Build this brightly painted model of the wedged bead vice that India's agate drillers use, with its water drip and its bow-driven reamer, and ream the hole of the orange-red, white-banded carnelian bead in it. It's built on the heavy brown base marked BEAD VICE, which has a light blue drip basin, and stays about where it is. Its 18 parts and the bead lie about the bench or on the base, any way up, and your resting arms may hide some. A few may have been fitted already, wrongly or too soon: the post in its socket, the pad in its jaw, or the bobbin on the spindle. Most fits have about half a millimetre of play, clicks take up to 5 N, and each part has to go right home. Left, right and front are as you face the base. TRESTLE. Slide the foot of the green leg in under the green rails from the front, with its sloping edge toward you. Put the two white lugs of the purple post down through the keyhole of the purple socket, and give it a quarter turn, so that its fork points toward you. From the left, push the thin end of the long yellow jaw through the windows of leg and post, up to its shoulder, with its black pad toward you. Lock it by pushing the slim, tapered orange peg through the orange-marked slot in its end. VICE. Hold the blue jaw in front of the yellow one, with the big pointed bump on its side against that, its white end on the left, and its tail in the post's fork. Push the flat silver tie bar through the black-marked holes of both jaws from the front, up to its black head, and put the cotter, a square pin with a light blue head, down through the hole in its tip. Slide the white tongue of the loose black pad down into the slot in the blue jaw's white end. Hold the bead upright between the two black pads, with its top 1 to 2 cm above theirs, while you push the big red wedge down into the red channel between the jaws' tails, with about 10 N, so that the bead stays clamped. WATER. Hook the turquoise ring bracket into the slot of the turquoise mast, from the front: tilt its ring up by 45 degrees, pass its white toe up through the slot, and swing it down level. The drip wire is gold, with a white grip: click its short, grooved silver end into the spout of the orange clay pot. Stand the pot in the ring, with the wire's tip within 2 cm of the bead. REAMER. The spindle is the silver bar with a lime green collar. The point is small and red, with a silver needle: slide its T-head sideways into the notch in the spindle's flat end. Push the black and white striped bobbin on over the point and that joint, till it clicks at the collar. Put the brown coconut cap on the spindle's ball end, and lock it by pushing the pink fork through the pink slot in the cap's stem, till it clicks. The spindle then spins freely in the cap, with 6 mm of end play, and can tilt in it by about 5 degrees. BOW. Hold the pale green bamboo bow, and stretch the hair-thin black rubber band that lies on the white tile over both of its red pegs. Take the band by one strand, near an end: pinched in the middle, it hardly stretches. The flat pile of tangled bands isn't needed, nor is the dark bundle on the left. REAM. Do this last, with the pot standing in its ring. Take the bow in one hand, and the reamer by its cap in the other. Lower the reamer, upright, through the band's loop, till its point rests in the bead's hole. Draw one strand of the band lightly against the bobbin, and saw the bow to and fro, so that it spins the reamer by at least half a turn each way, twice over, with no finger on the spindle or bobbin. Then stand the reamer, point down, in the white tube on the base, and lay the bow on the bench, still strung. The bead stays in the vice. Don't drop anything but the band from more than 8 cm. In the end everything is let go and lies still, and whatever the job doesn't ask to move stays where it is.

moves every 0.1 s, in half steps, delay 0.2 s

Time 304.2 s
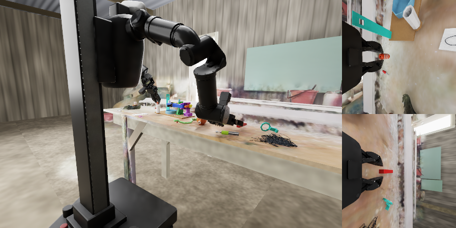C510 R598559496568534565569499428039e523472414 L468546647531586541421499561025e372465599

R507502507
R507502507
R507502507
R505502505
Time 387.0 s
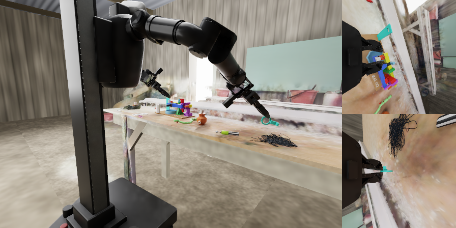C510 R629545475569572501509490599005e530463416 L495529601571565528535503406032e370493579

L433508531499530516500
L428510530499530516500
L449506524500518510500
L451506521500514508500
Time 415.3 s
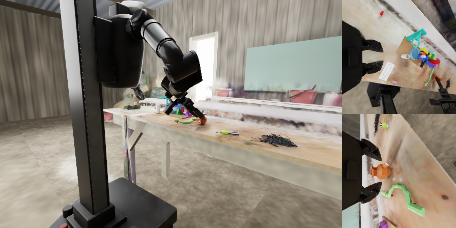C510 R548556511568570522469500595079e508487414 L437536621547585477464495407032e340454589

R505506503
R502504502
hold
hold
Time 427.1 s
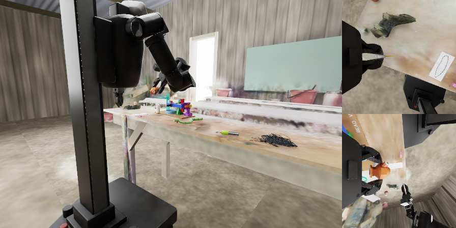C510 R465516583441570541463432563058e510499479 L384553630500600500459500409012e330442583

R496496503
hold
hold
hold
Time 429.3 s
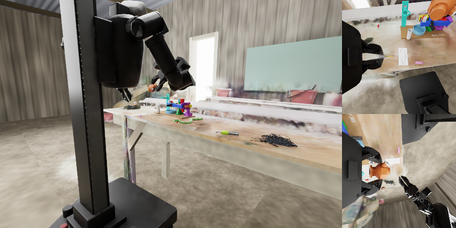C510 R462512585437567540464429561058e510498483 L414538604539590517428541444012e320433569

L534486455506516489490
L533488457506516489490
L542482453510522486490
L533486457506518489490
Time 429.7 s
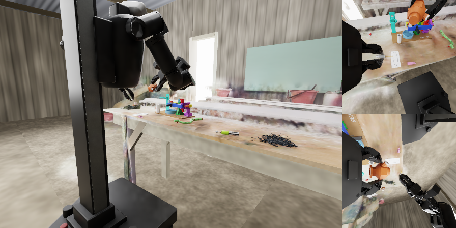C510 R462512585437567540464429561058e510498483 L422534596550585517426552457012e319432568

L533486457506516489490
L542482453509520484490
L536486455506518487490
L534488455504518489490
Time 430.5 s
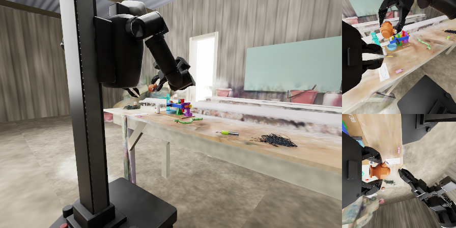C510 R462512585437567540464429561058e510498483 L439525581569572512430570486012e320434570

L536484455506518489490
L534486455506518489490
L544480451509522484490
L535486457506518489490
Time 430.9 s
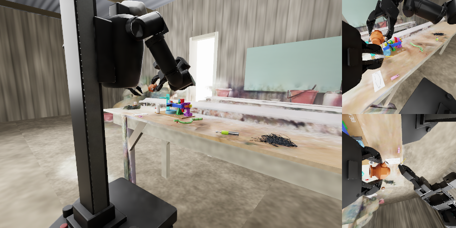C510 R462512585437567540464429561058e510498483 L447521573576564507436577500012e322436573

L531490462504516491490
L532488464506516491490
L530488464504516491490
L523492471502512491490
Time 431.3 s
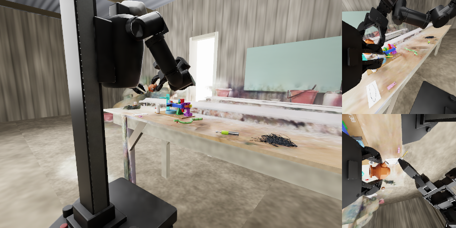C510 R462512585437567540464429561058e510498483 L454517566582557500444582514012e325440576

L521492490505510493490
L516494501503506495490
L516490509503504495490
L513492506502506498490
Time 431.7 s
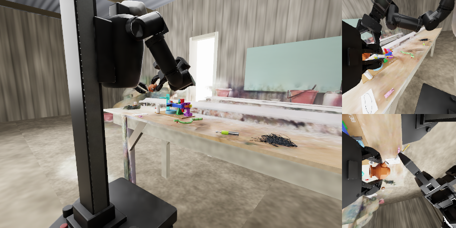C510 R462512585437567540464429561058e510498483 L459515562585552495449584521012e327443579

L513494506
L511494506501504496490
L511494502
L509496504502502498490
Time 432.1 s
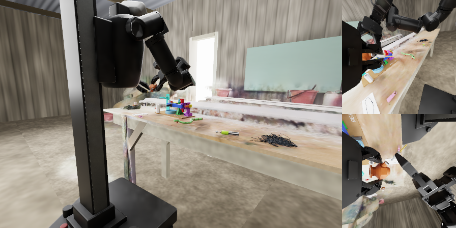C510 R462512585437567540464429561058e510498483 L461514563586551493452584523012e328444580

L509496502
L504500501
hold
hold
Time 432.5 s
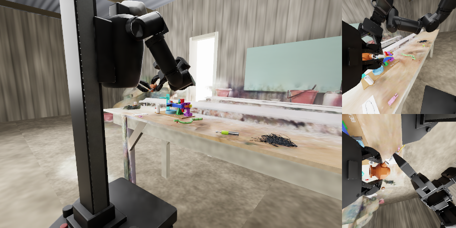C510 R462512585437567540464429561058e510498483 L463513564587550493453585525012e329444581

hold
L502500502
L503500506
L504498509
L504498509498502500490
L504498509
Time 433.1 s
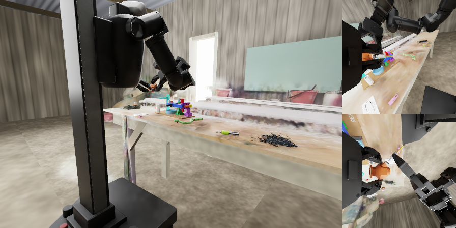C510 R462512585437567540464429561058e510498483 L463513564586550492453585524012e329444581

L505498513
L504498511
L502498512
L501498508
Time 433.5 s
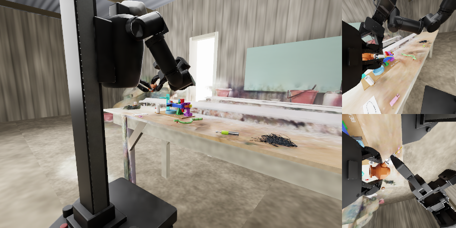C510 R462512585437567540464429561058e510498483 L464513566586550491453585524012e329444581

L501498506
L501498506
L501498506
L501498506
L501498506
L501500504
L501500504
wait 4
L501498506
L502498510
L502498510
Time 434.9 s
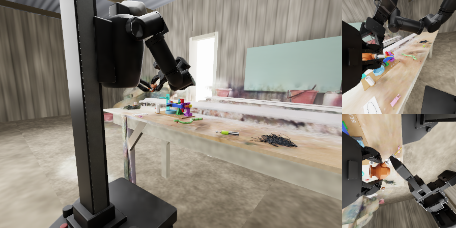C510 R462512585437567540464430561058e510498483 L464512567586550491453585524012e330444582

L500500502
L500500502
L501498506
L502498510
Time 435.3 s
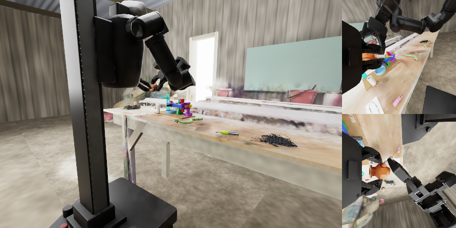C510 R462512585437567540464430561058e510498483 L464512569586550491453585524012e330444582

L503498514
L503498516
L504496520
R497502496 L503498518
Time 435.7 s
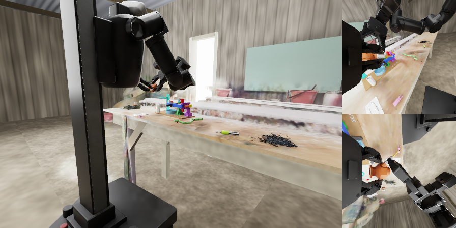C510 R462512586437567540464429561058e510498483 L465512570586550490454585524012e330443582

R495502497 L503498518
R495502497 L501498516
R495502497 L501498516
R495502497 L501498516
R495502495 L501498516
R495502495 L501498516
R495502497 L501498516
R495502495 L501498516
R495502495 L501498516
R495502495 L501498516
R495502495 L501498516
R495502495 L501498516
R495502495 L500500512
R495502495 L501500506
R495502495 L501500504
R495504495 L501500504
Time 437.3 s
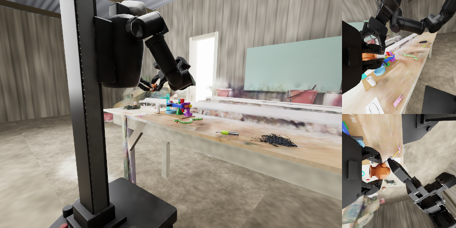C510 R463512586437567541464429561058e510498483 L465512570586550490454585524012e330443582

R495504495 L501500504
R495504495 L501500504
R495504495 L501500504
R495504495 L501500504
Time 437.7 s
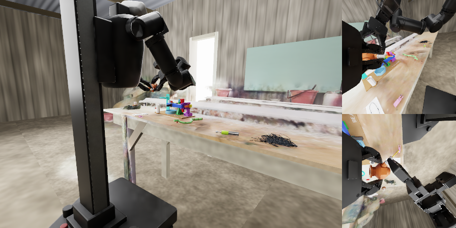C510 R463512586437566541464429561058e510498483 L465512570586550490454585524012e330444582

R495504495 L501500504
R495504495 L499500504
R495504497 L499500504
R495504497 L501500504
R495504495 L501500504
R495504495 L501500504
R495504497 L501500504
R495504497 L501500504
R495504495 L501500504500498500517
R495504495 L501500504500498500517
R497504496 L500500502500500500514
L498502498500500500506
R505500503 L498500490
R505500503 L498502490
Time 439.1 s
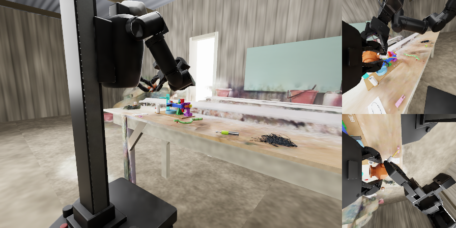C510 R461512585436566539464429561058e510498483 L465511572587549492453585524027e330444582

R504498501 L497502494
R502498502 L499502494
hold
hold
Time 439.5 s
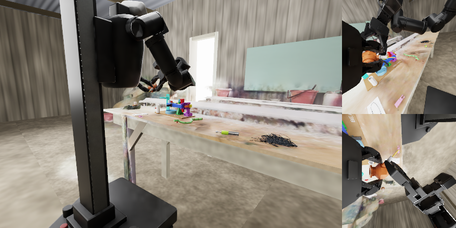C510 R462512585437567539464429561058e510498483 L465511571587549492454585524028e330443582

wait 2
L484490501
L472484503
L471482507
L485488507
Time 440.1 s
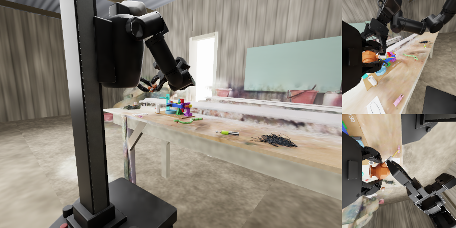C510 R462512585437567540464430561058e510498483 L463511570586549491454585524028e328442581

L487490507
L485488505
L485488505
L489490504
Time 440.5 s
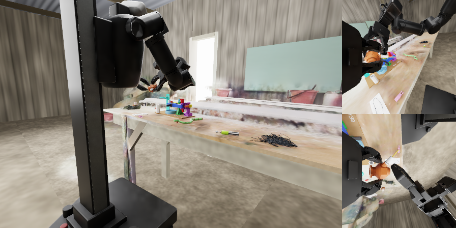C510 R462512585437567540464430561058e510498483 L459509571586550491454585524028e325439577

L491490504
L491490504
L491492504
L491492504
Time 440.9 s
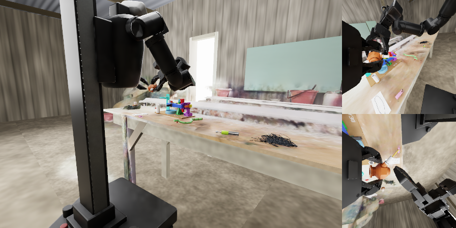C510 R462512585437567540464430561058e510498483 L456507571586550491453585524028e323436574

L494494503
L498496502
hold
hold
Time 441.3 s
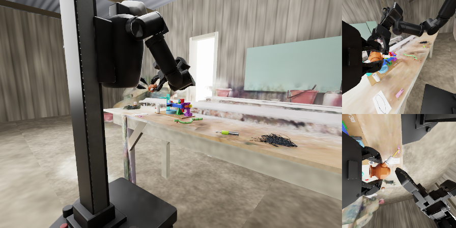C510 R462512585437567540464429561058e510498483 L455506572586550492453585524028e321435572

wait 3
L477506519498490498500
L454512537498478498500
L447522541496476501500
L453522541496476499500
L455522555496470499500
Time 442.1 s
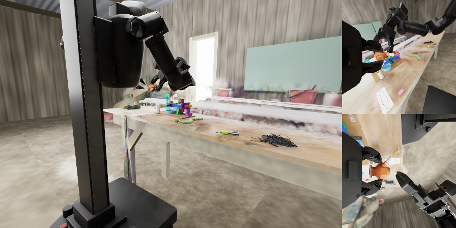C510 R462512585437567540464429561058e510498483 L450507577588548499453586519028e319432568

L464520545496476501500
L470518544496476499500
L468518559495470497500
L473518542496478499500
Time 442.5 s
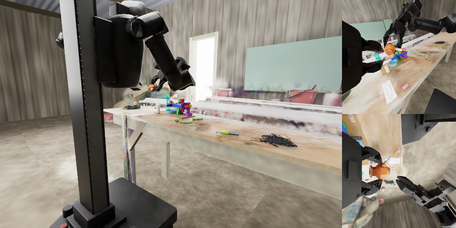C510 R462512585437567540464429561058e510498483 L443509586588546514453588509028e317429563

L479518543496476499500
L478518559494468499500
L487516561493466497500
L495512562495466495500
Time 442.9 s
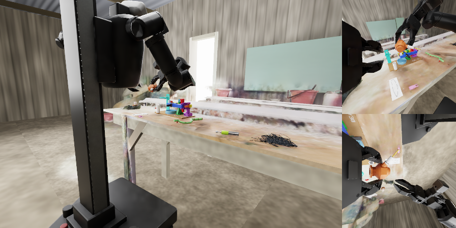C510 R462512585437567540464429561058e510498483 L437512598584545530454589497028e317430563

L504510556495468495500
L510510555493468495500
L520506553493468495500
L527504546495472497500
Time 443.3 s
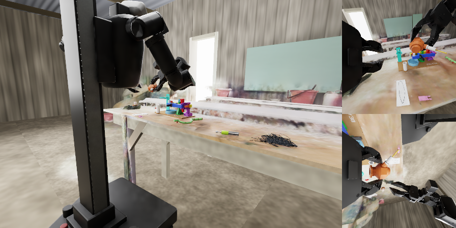C510 R462512585437567540464429561058e510498483 L436515612575545549459589482028e320436569

L526500528497482496500
L524500520499488496500
L521500523500490498500
L520498521500492498500
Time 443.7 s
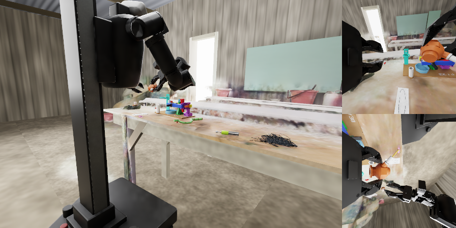C510 R462512585437567540464429561058e510498483 L439515621566545561466590472028e327443579

L516496521500492500500
L513498516500494500500
L513498514
L508500513500496500500
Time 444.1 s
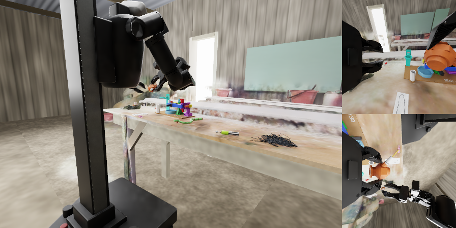C510 R462512585437567540464429561058e510498483 L442516625562545564468589468028e333446584

L507500513500494500500
L510498510
L508500511500496500500
L504500509
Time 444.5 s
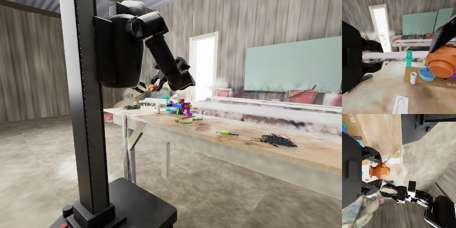C510 R462512585437567540464429561058e510498483 L444516627560545566470589467028e336448587

L505496505
hold
hold
hold
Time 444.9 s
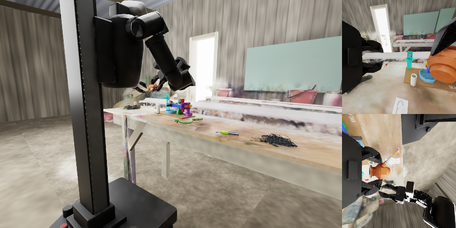C510 R462512585437567540464429561058e510498484 L445515628559545567470589467028e338448588

R500500510505500493490e505496505
R502498534514494477490e517478527
R505496560522488455490e532454553
R515492581531482437490e542430572
R525486589535476428490e545412577
R543484588533476425490e542402573
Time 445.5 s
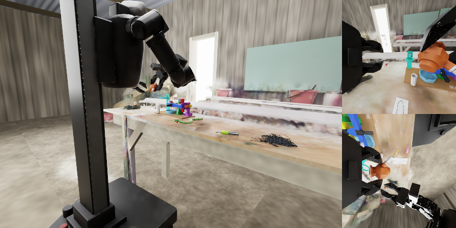C510 R463512595451574546445433550058e514492490 L445515628559545567470589467028e338448588

R555482577529478427490e536404560
R556480561523482439490e527418544
R542488537513490461490e515446526
R521496514503496485490e506478511
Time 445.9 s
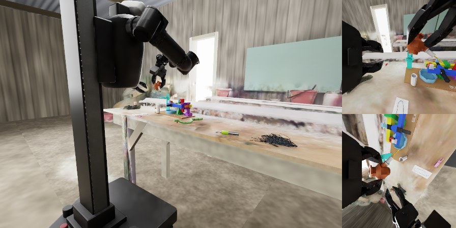C510 R472508612482579559411461525058e521475503 L445515628559545567470589467028e338448588

R506504501
hold
hold
hold
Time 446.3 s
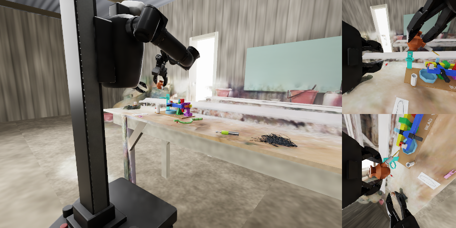C510 R476507615489578561407471521058e523469506 L445515628559545567470589467028e338448588

hold
R503512506501500494490e498500502
R508536521507496480490e494494509
R513560536510490468490e491488518
R518570541513484459490e488486521
R521562537511482459490e488486521
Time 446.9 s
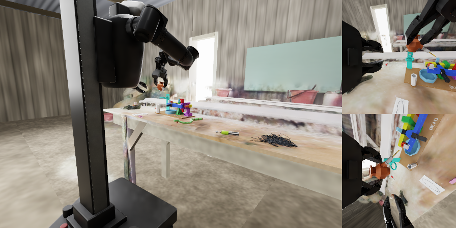C510 R477512618495577564404479518058e522468507 L445515628559545567470589467028e338448588

R516542521507488470490e492488514
R507518507502496487490e497494507
R500504502
hold
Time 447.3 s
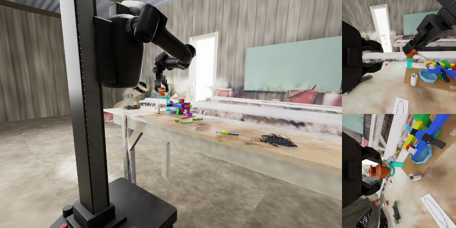C510 R480522625506572569400501508058e520466511 L445515628559545567470589467028e338448588

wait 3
R502502500
R500506500
R502508500
R500510498500502498490
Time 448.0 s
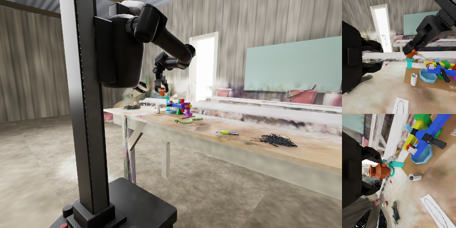C510 R480522625506572569400501508058e520466511 L445515628559545567470589467028e338448588

R500512498
R498512498
R502510500
R500510500
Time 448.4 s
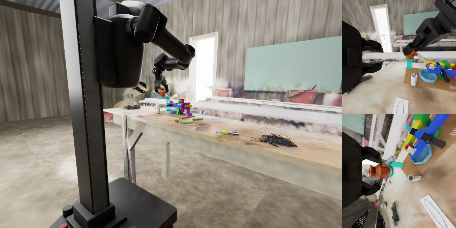C510 R480524625507572569400502509058e520466511 L445515628559545567470589467028e338448588

R500510500e504492499
R498510498e506490501
R504508497
R504510497
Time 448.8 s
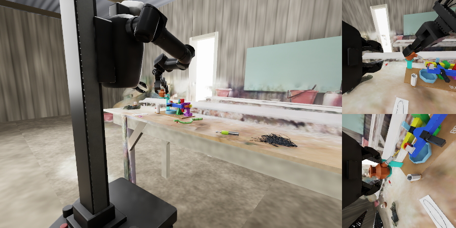C510 R480525625507572569400502509058e520466511 L445515628559545567470589467028e338448588

R502508500
R502506500
R502504500
hold
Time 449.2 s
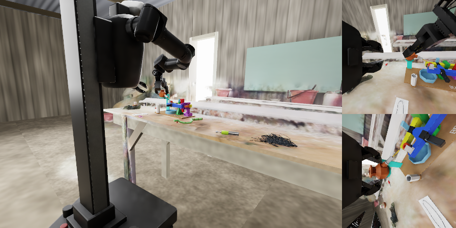C510 R480526625507572569400502509058e520466511 L445515628559545567470589467028e338448588

hold
R500504500
R502506498
R502504498
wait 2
